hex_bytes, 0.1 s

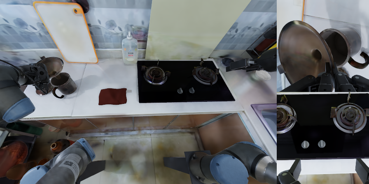R 446 333 327, -1 88 48, 100 0 2, 87. L -483 475 371, -14 79 60, 18 62 -77, 4. Camera 697, 3 85 52, 100 -4 0

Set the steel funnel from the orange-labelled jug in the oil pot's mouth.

80080080080080080000F7FF833838800800800FE8
